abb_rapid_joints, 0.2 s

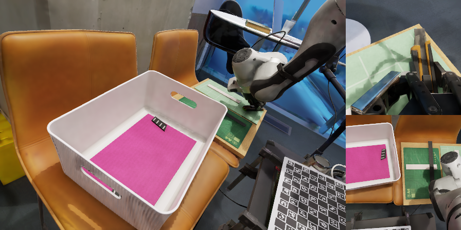R joints -13 57 -22 -95 -44 136 -54, 461 -461 46, -39 -62 -68, -87 48 6, 32. Camera 455 442 440, 33 -73 -60, -77 -57 27
MoveAbsJ [-13.2,56.7,-22.0,-95.0,-43.7,135.9,-53.6], vmax, fine, tool0;
g_MoveTo 32.0;

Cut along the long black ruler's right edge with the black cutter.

MoveAbsJ [-12.0,59.3,-22.7,-90.7,-43.8,134.2,-51.5], vmax, fine, tool0;
g_MoveTo 0.2;
